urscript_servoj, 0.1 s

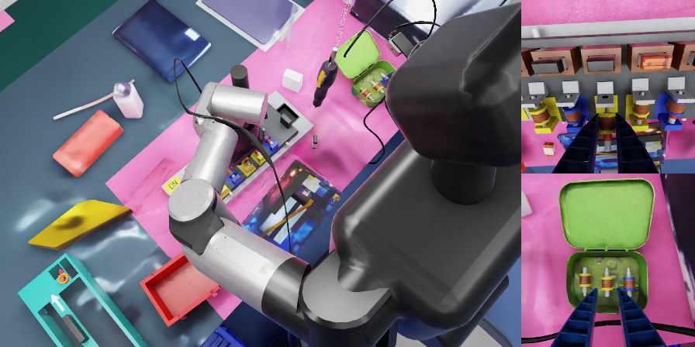R joints -36 -94 94 -122 12 36 26, 257 -401 74, 50 -5 -87, -11 -99 -1, 25. L joints -70 23 -71 -68 70 80 35, 375 29 79, -6 0 -100, -6 -100 1, 19. Camera 62 298 1150, 23 -24 -94, -73 -69 0
servoj([-0.6271, -1.6366, 1.6424, -2.1291, 0.2140, 0.6199, 0.4566]) # right
rq_move(193) # right
servoj([-1.2152, 0.4011, -1.2312, -1.1782, 1.2209, 1.3917, 0.6101]) # left
rq_move(208) # left

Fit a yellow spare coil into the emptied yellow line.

rq_move(190) # right
servoj([-1.2183, 0.4014, -1.2284, -1.1727, 1.2213, 1.3945, 0.6100]) # left
rq_move(255) # left
